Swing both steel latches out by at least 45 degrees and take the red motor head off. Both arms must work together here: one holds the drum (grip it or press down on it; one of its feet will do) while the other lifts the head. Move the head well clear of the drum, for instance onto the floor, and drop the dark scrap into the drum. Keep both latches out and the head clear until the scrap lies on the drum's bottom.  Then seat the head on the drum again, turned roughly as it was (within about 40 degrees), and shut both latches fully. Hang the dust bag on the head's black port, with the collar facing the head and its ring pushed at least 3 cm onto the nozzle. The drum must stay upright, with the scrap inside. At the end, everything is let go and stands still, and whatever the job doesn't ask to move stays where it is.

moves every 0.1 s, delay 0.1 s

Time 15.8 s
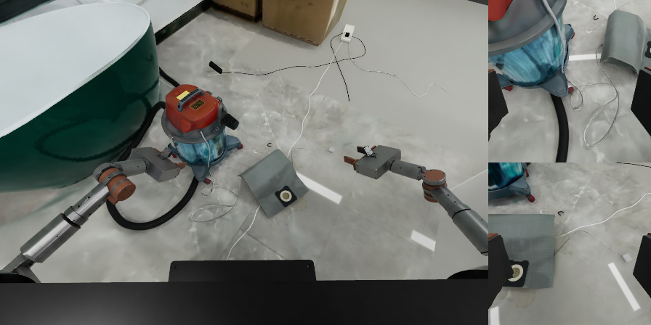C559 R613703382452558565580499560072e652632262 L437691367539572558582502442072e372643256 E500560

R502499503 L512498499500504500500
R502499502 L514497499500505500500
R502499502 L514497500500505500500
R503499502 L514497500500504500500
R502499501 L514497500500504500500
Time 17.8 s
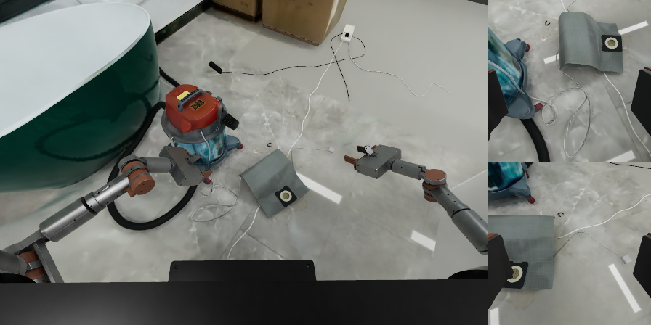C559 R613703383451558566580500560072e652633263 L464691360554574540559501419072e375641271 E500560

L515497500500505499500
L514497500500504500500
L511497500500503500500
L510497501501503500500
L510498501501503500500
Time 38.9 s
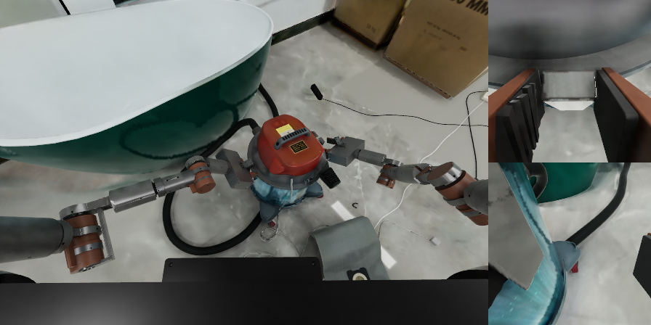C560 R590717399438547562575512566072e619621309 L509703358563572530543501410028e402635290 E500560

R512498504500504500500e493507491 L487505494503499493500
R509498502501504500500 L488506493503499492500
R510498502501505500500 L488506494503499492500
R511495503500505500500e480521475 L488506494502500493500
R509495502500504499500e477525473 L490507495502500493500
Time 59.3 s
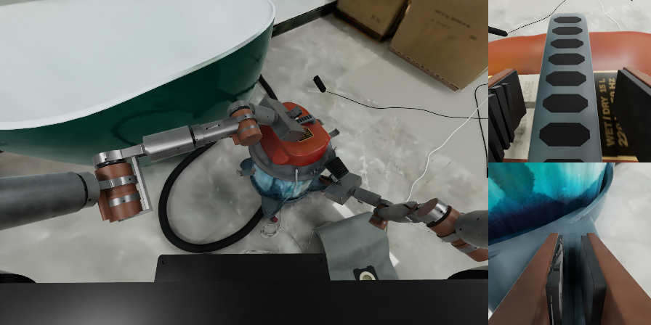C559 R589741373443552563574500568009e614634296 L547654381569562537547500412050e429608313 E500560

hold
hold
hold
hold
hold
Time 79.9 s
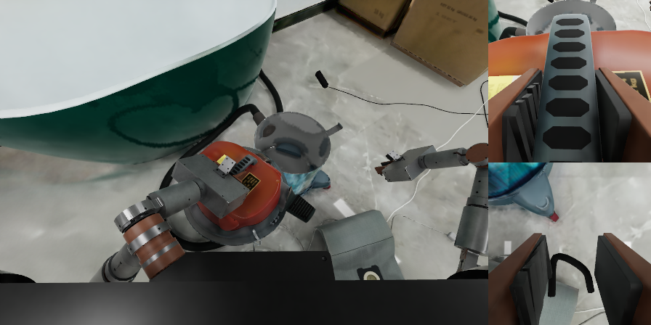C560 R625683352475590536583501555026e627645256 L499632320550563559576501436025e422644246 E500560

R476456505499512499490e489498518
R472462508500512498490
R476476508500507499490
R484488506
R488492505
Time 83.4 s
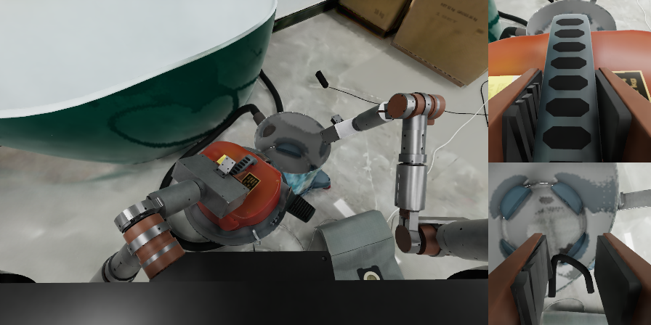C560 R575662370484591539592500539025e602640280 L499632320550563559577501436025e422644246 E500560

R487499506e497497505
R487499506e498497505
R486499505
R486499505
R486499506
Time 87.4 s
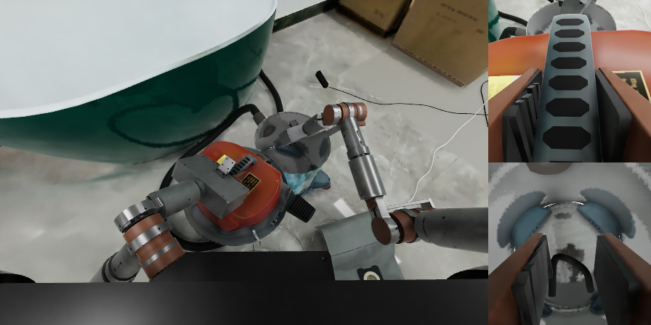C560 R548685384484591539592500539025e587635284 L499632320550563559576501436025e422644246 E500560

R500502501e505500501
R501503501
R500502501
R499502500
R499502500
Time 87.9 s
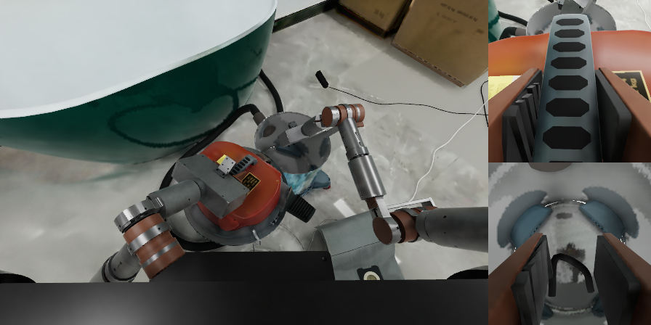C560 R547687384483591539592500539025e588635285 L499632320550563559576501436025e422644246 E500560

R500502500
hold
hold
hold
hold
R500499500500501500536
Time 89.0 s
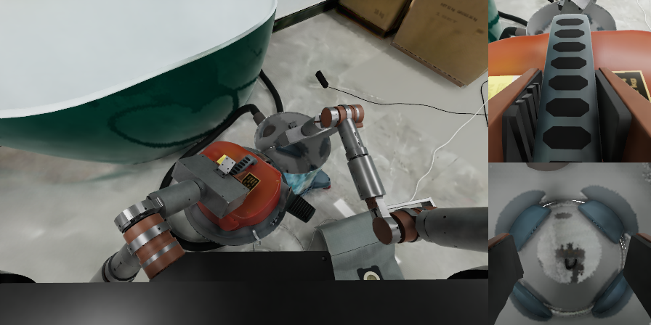C560 R547688384484591539592500538060e588635285 L499632320550563559576501436025e422644246 E500560

hold
hold
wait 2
R501494500
R503488499
R504485498
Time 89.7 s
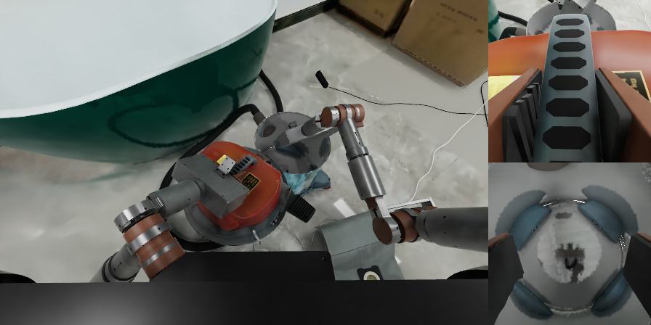C560 R548687384484591539592500538060e588635285 L499632320550563559576501436025e422644246 E500560

R504485498 Le495500508
R504486498 Le495500508
R504486499
R504486499
R503487499
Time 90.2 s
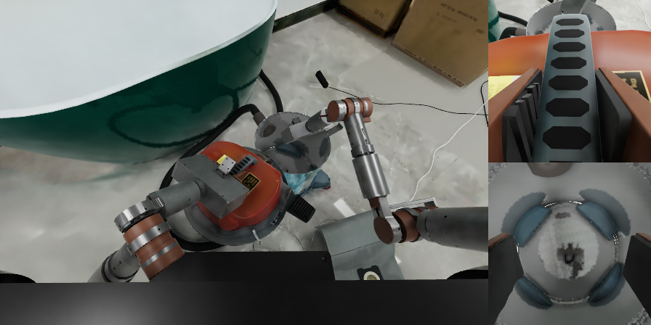C560 R549680382484591539592500538060e589635285 L499632320550563559576501435025e421644247 E500560

R504487499
R505486499
R505486499
R505486499
R506486499
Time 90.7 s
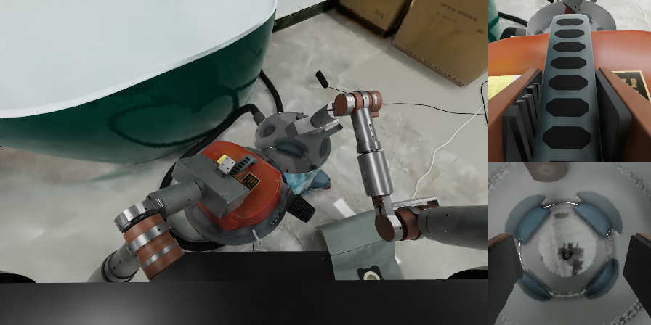C560 R552673381484591539592500538060e590635286 L499632320550563559576501435025e421644247 E500560

R506486499
R505486499
R503491499
R507494501502499501512
R511494502502499501512
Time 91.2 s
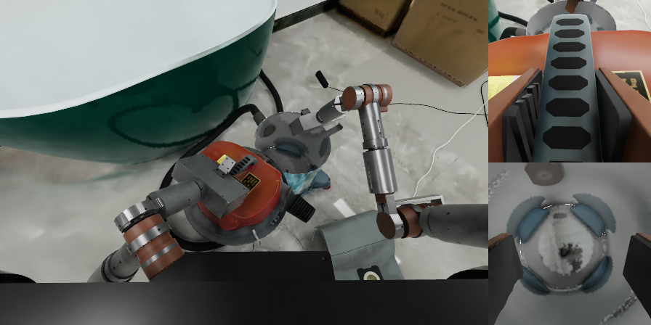C560 R554667381483590540592500538064e591635287 L499632320549563559576501436025e421644248 E500560

R514495502502499501500
R513494502502498501500
R514495501502499501500
R514495502503499501500
R514498502502499501500 L503499504
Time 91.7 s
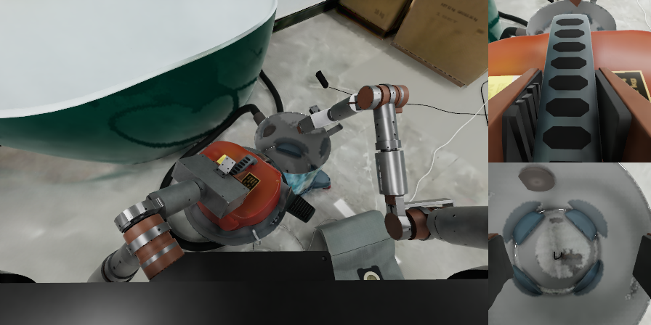C560 R561664382480588543591501541072e597636287 L499632320550563559576501435025e421644248 E500560

R514500503502499501500 L507499507
R514501504502498501500 L508499509500502500490
R514501503502498501500 L508499509e496498521
R515501503502499501500 L507499509501501500490e495498523
R515502503502499501500 L507499510501502500490
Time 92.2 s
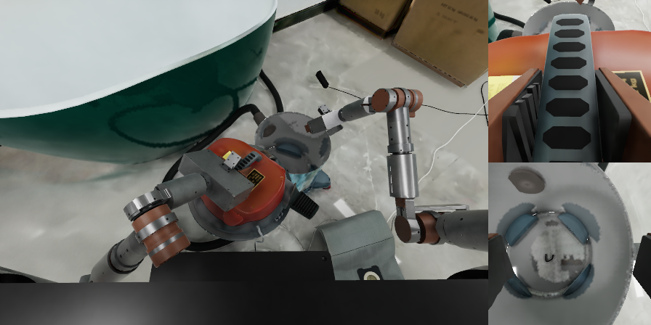C560 R568664384477586546590501544072e603638285 L502632323551563558575500434025e422644253 E500560

R514502503503498502500 L508499509
R512501502502499501500 L507499508500501501490
R513502502502499501500 L507499508500502500490e498497519
R513501504502498501500 L507499509e495497522
R515502503502499501500 L507499510501501500490
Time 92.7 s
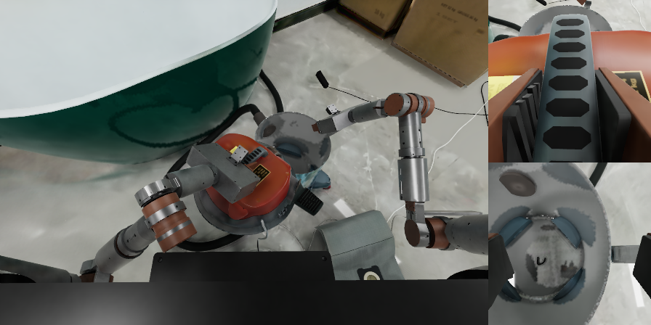C560 R574665386473583549589502546072e609639283 L506633328553564556573500432025e421643261 E500560

R515500503502499501500 L508498510501502501490
R515501502502498501500 L507499510
R514501503503498501500 L507499509500502500490
R514502503502499501500 L508499509e496495520
R513502503501499501500 L507498508e495495521
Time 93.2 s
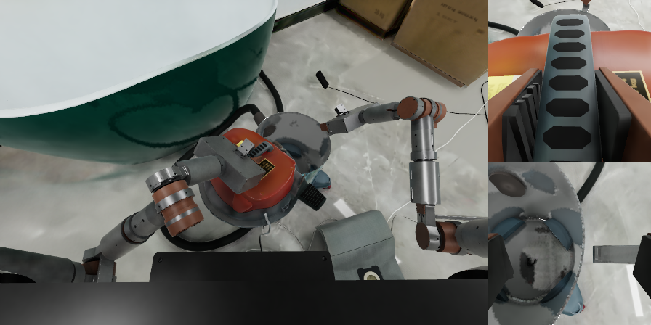C560 R581666388470580552587501549072e615640281 L510633332554564555571500430025e422641267 E500560

R513501503502499502500 L506498509501502500490
R513501503502499502500 L507499509
R514502503502499501500 L508499509500502500490
R514501503503498501500 L508499509
R515501502502498501500 L507499510500501500490e497493518
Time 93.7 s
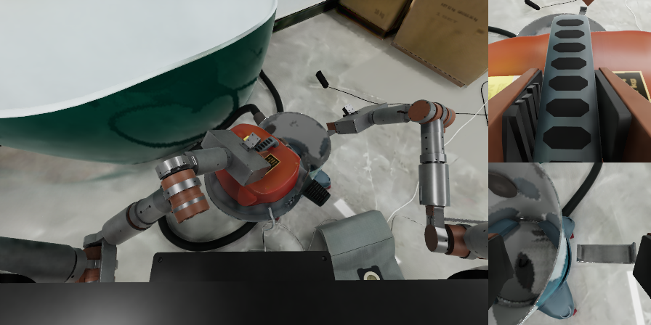C560 R588667390466577554586502551072e620640279 L514633337556564553569500428025e421639274 E500560

R515501503502499501500 L507499510500502500490e496493520
R514501504502499501500 L507498510
R512502502502499501500 L506498508501501501490
R513501503502499501500 L507499508501502500490
R513502502502498501500 L508499509e497493515
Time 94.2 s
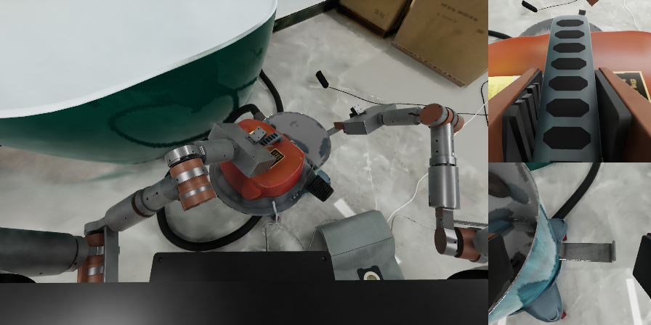C560 R595667391463574556584501554072e625640278 L518633341557564552567500426025e421636281 E500560

R514501503502498501500 L507499510500501500490e498491517
R514501503502499502500 L507498510
R514501503502499502500 L508498510500502500490
R514502503502498501500 L508499509
R515501503502498501500 L507498510500502500490
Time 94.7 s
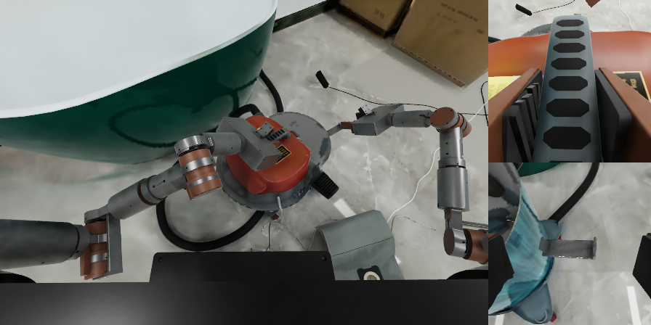C560 R602668393459571558582502557072e629639277 L522634345559563550564500424025e421633287 E500560

R512501503502499501500 L506498508e498492514
R511503502502500501500 L507498509501501500490e498491516
R511505502502499502500 L508499511501502501490
R511506502502499502500 L509499511
R511506502502500502500 L509498512500502500490
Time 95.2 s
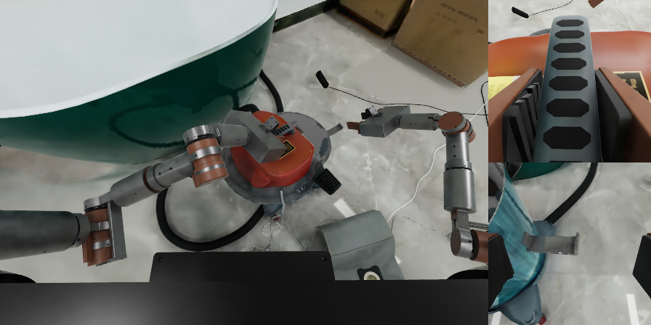C560 R608670395456567560581501559072e632639276 L526634350560564548562501421025e421630293 E500560

R511506501503499501500 L510498511
R511506501503499501500 L509498511500502500490
R509504501 L507498509e497490514
R506507500500502502500 L507498509500501500490e497489515
R504510500501505502500 L508498511501502500490
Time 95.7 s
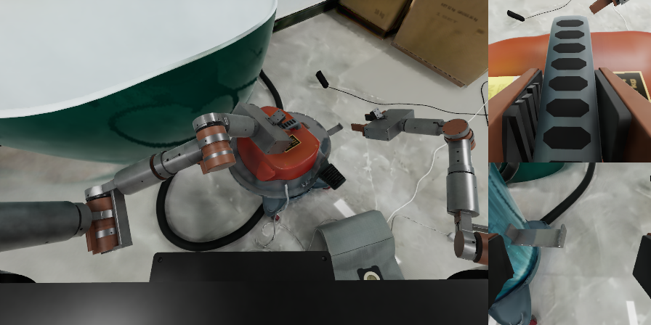C560 R613673395454564562581501559072e633639275 L531634355562564546559500419025e422625298 E500560

R503511499501506502500 L508498511
R502512498500505502500 L508499512500502500490
R503512498500505502500 L510499511
R503512498500505502500 L510498511500502500490
R502509498500504502500 L507498508e499489512
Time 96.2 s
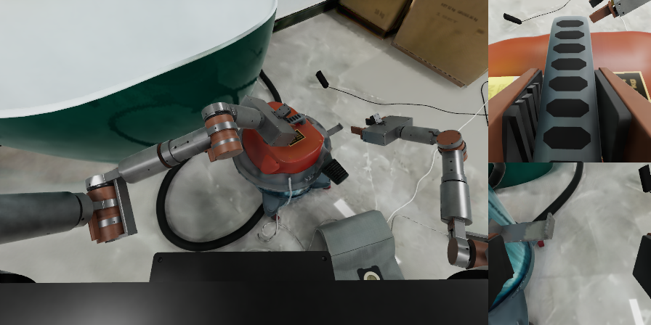C560 R615679395458561567586503551072e629641271 L535635361563564543556500417025e424621303 E500560

R501509499500504502500 L506498509e498488512
R501512498501505502500 L507498511501502500490
R500514497501505502500 L508498511
R499514497500505502500 L509498511500502500490
R500513498500505502500 L509498510
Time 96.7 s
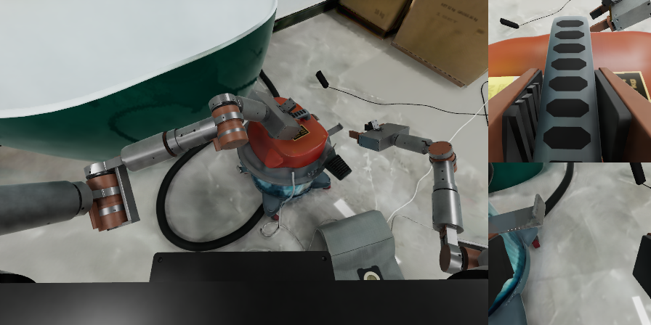C560 R616686395462559571590506543072e625643268 L539635366565564542554500416025e425616308 E500560

R500514497500505502500 L509497510500502500490
R500513497500504502500 L508498509
R500512498500504502500 L507498509500501499490
R500513498501505502500 L507498509501502499490e500488510
R499514497501505502500 L507498509e500486511
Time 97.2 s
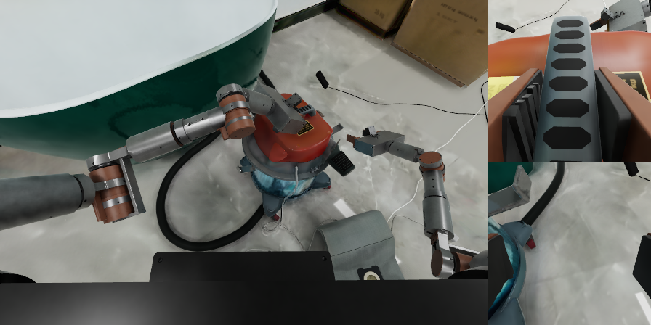C560 R617692394466558574593508536072e620645265 L543635370566564540551500414025e428612310 E500560

R499514497500505502500 L506498510501501500490
R500513498500505502500 L506499510500502500490
R500513498500505502500 L507498509
R500512498500505502500 L507497508500501500490
R499506498 L502500505504501494490
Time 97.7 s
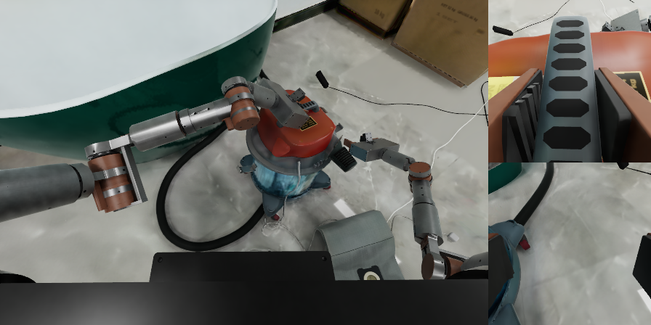C560 R617700393472556578596511526072e614646263 L547635375568563538549500413025e429607314 E500560

L496502503506500488490
L495509501503500493490
L497514500
L499510500
L499509500
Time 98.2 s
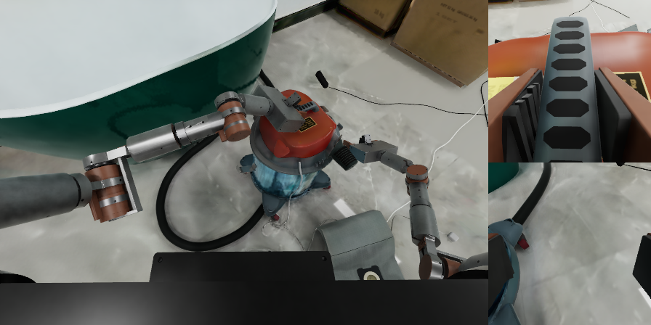C560 R617701392473556578596512525072e613646263 L547638376574554540548500412025e425613311 E500560

L497506499
L494502498
L492500497
L492500496
L497502499499500501490
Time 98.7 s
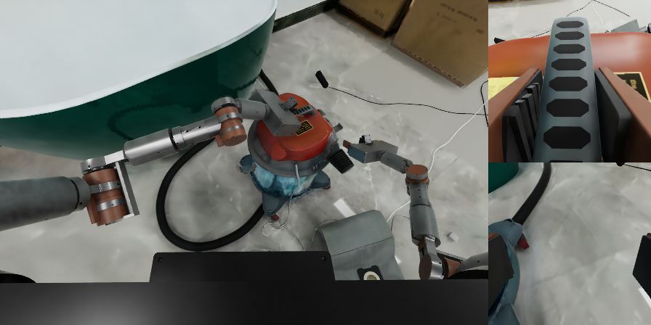C560 R617701392473556578596512525072e613646263 L544641375574554540548500412025e423615310 E500560

L501504501499500502490
L503502502499500503490
L504503502498500503490
L505502503498500503490
L504501502
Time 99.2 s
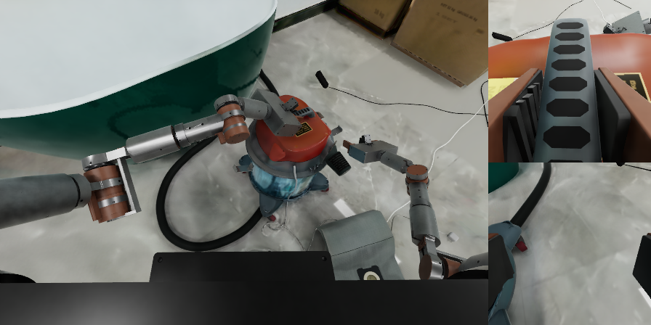C560 R617701392473556578596512525072e613646263 L545643375572558539547501412025e425613311 E500560

L503501502499499501490
L503502502499499502490
L503501502
L503501502499500501490
L502501502498500502490
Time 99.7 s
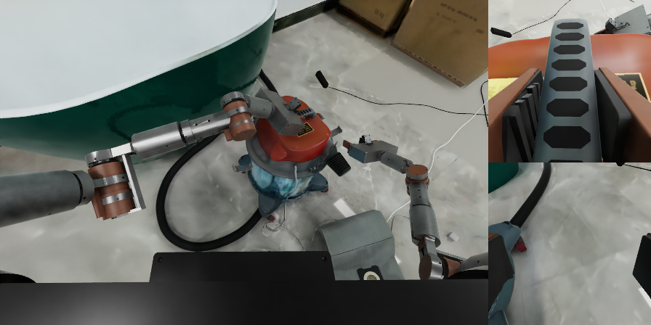C560 R617701392473556578596512525072e613646263 L547644376569561539548501412025e428610312 E500560

L502500501
L501500501
L501502501
L501502501
L500503501
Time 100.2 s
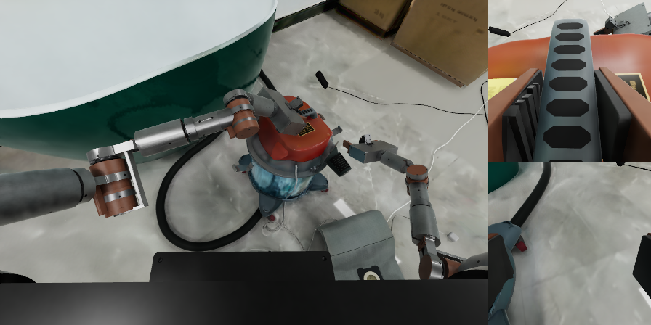C560 R617701392473556578596512525072e613646263 L548644376569562538547502412025e429608312 E500560

L500503501499499501490
L500503501
L500503500
L499504500
L499504500
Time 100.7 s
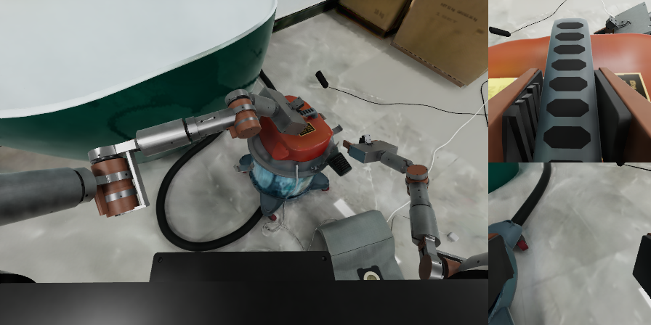C560 R617701392473556578596512525072e613646263 L549645377569562538547502412025e430608312 E500560

L499503501
L499502501
hold
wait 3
L500500500499500500536
L500500500499500500536
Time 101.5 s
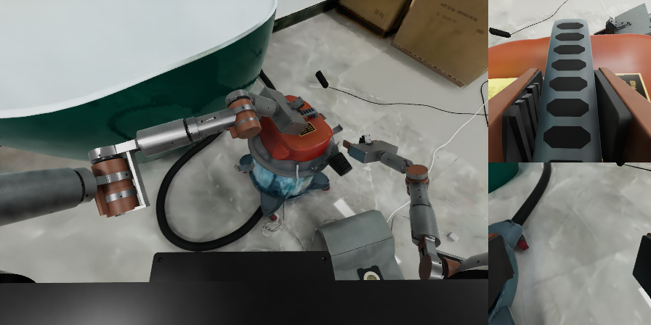C560 R617701392473556578596512525072e613646263 L549645377569562538548501412030e431608312 E500560

L500499500500500500524
hold
hold
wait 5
L496496497
L492493495
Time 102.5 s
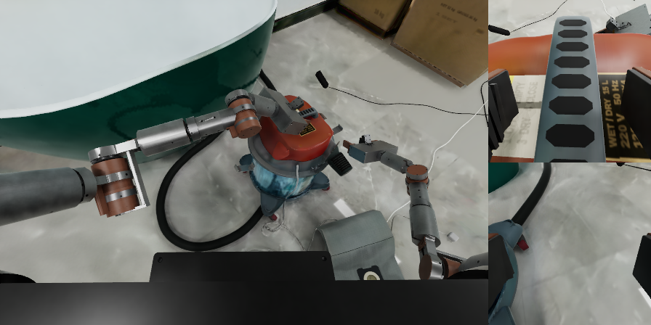C560 R617701392473556578596512525072e613646263 L549644377569562538548500412060e430608312 E500560

L490491495
L489492495
L489492494
L490492494
L492493495
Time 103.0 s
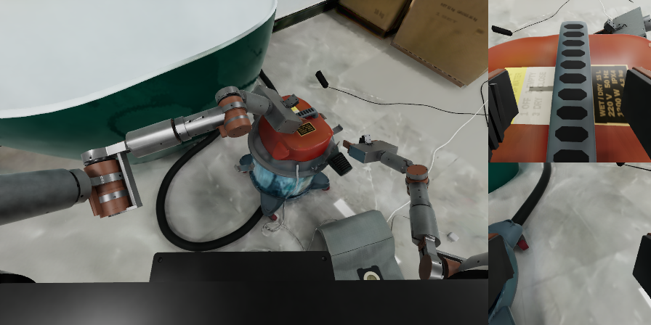C560 R617701392473556578596512525072e613646263 L543640374569562538548500412060e425610313 E500560

L491494495
L489494495
L489494495
L489493494
L489493494
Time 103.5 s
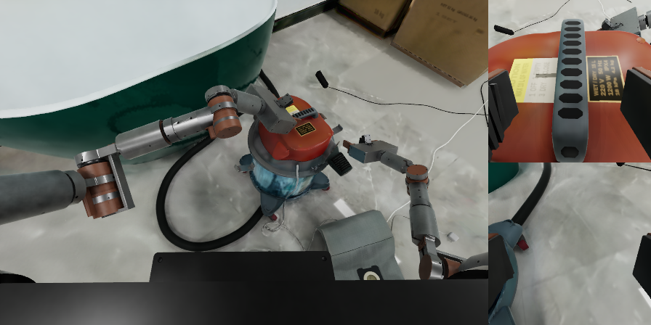C560 R617701392473556578596512525072e613646263 L538637371569562538548500412060e420613313 E500560

L489494494e493508494
L491496495e496508494
L492499494500500499460
L489500494501500499460
L487502494501500499470
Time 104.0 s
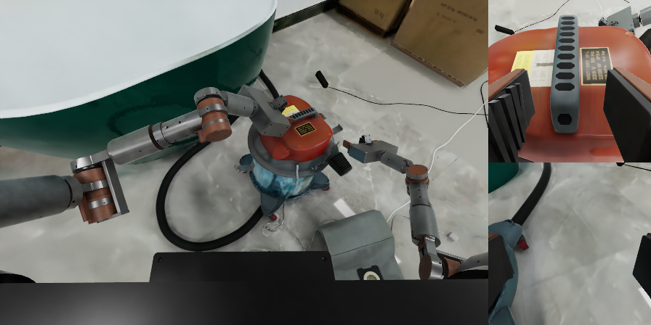C560 R617701392473556578596512525072e613646263 L534635368570561538548500412032e416617311 E500560

L487502494501500498485
L487502494501500498494e489514488
L487503493e491514487
L489503493500500498500
L489503494
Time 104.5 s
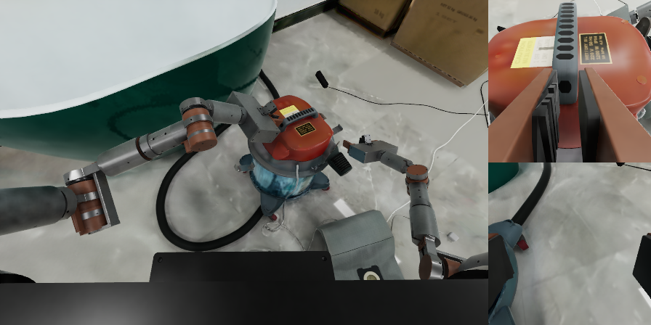C560 R617701392473556578596512525072e613646263 L527636364571558539547501412010e410623306 E500560

L487505494501500499500
L488505494501500498500
L488506494e491513485
L487506494501500499500e492513484
L488505494501500498500
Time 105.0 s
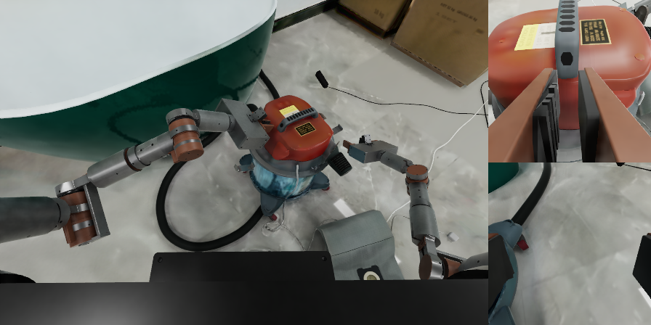C560 R617701392473556578596512525072e613646263 L521638361573556540547501412010e403628301 E500560

L488506494
L488505494500500498500
L488505494e490510485
L488506494501500499500e491510484
L489505494501500498500
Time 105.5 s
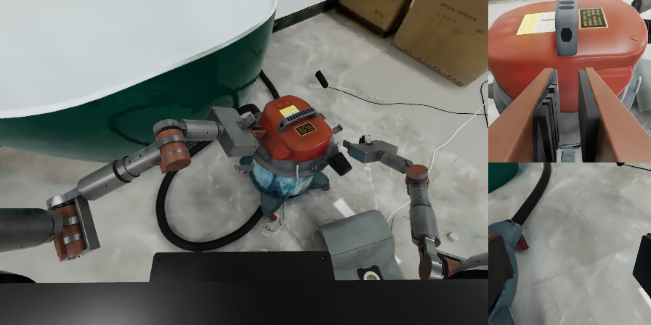C560 R617701392473556578596512525072e613646263 L515641358575553540547500412010e398633294 E500560

L488506494
L487506494500500498500
L488505494
L487506493501500499500
L488505494
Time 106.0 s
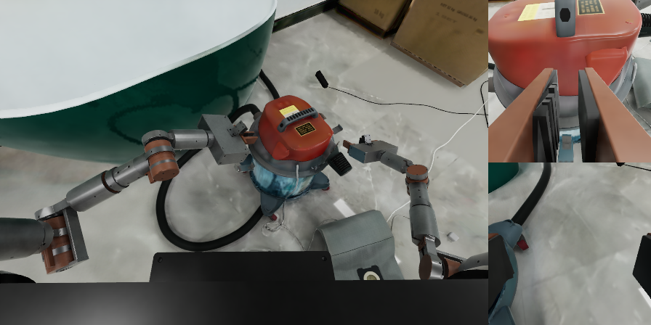C560 R617701392473556578596512525072e613646263 L509644354577550540547500412010e391636288 E500560

L489507494501500498500
L489506495
L488509494500500499500
L489507495501500498500
L489508494
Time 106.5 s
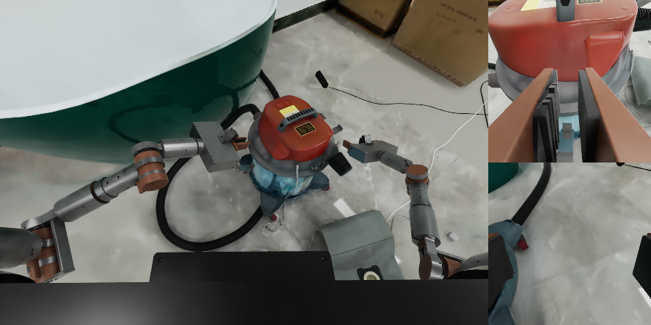C560 R617701392473556578596512525072e613646263 L503647352578546541547500411010e384639283 E500560

L488508494501500499500
L488507495501500498500
L491506496
L493508496
L493510496
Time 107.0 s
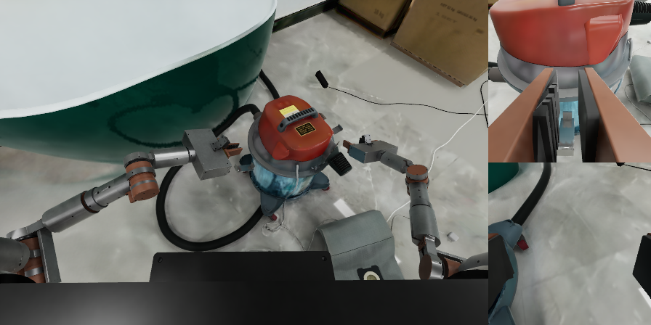C560 R617701392473556578596512525072e613646263 L498651349580544542547500411010e378640277 E500560

L492512496
L492511496500500499500
L492511496
L491513496
L491512496
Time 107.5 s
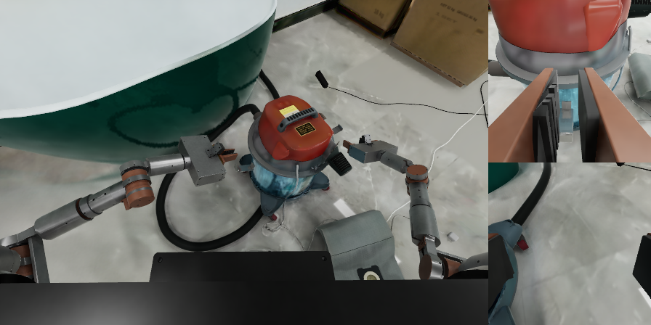C560 R617701392473556578596512525072e613646263 L495655347580542542546500411010e374640273 E500560

L494508498
L496508499
L497511498
L496514498
L495513498e492498498
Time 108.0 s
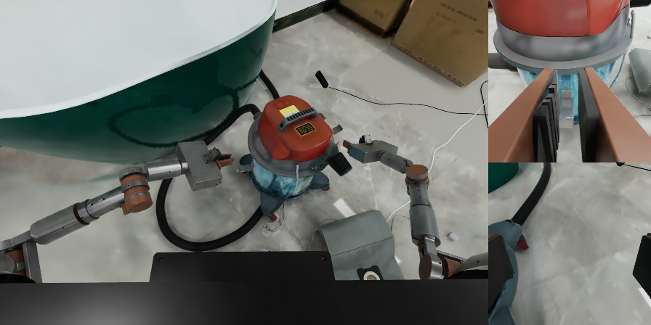C560 R617701392473556578596512525072e613646263 L492661346580542542546500411010e370640270 E500560

L495513498
L495514498
L495514498
L496512498
L496512498
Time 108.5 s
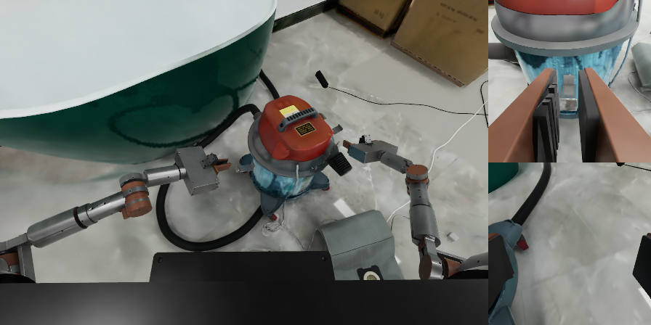C560 R617701392473556578596512525072e613646263 L489667346580542543547500412010e368640269 E500560

L496513498
L496514498
L496513498
L496514498
L496514498
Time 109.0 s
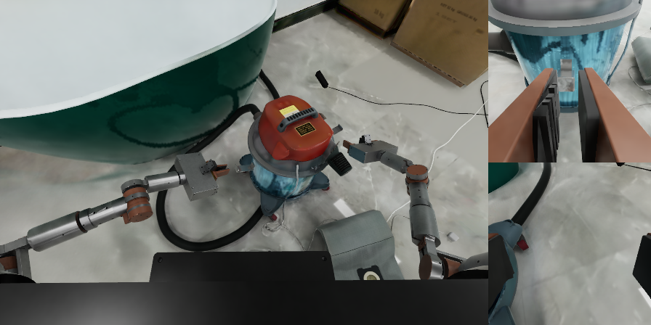C560 R617701392473556578596512525072e613646263 L488675344580542542547500411010e367640267 E500560

L496513498
L496513498
R498500503 L497513499
R497501505 L498514500
R497500506 L499514500
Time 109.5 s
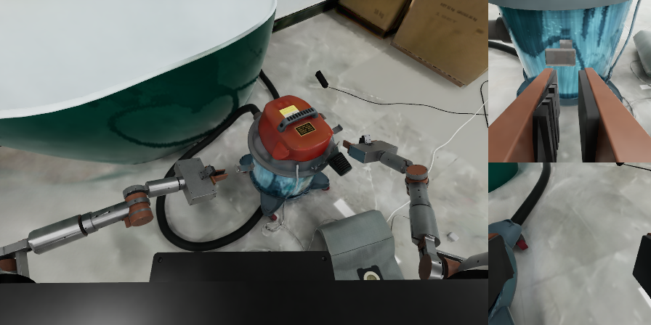C560 R617702393473556578596512524072e613646263 L486682343580542542547500411010e366640266 E500560

R497500507 L499514500
R496500507 L499514500
R496500506 L499514499
R498500504 L500509499
R497500505 L502508501
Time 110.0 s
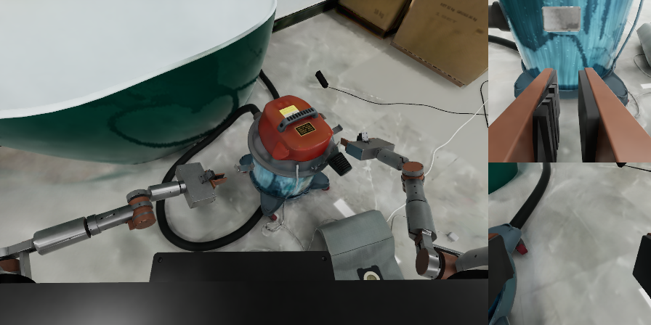C560 R615702396473556579596512524072e612645266 L485690343580543542547500412010e367641265 E500560

R496501506 L505508503
R496500506 L505509502
R497500505 L505507503
R497500505 L504507502
R497500505 L504505502
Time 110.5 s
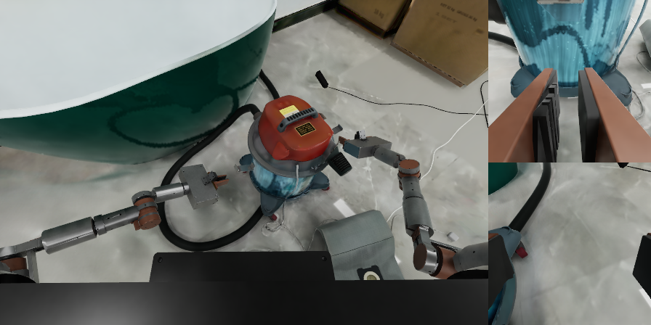C560 R614703398473556579596512524072e611645268 L486694344580543543547500412010e370641266 E500560

R498500504 L504505502
R498500503 L503504502
R498500503 L504502502
R498500504 L504501502
R498500504 L504500502
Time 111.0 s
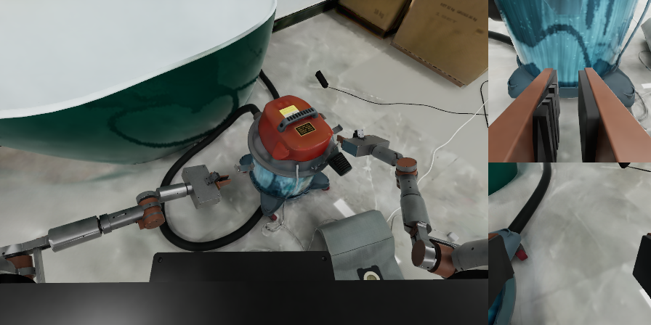C560 R612703400473556578596512524072e611644271 L489697345580543543547500412010e372642268 E500560

R498500503 L504500502
R498499503 L504499502
R499499503 L503499502
R499499503 L503500501
R498500502 L503500501
